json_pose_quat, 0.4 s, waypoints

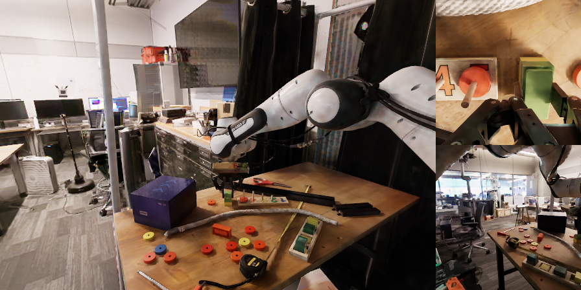R 737 -139 36, 1 0 -100, 72 70 0, 32. Camera 132 481 487, 71 -66 -25, -69 -72 -3
{"arm": {"position": [0.737, -0.139, 0.036], "rotation": [0.004, 0.388, 0.922, 0.000], "gripper": 0.032}}

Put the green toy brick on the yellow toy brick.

{"arm": {"position": [0.735, -0.137, 0.045], "rotation": [-0.002, 0.393, 0.920, 0.001], "gripper": 0.073}}
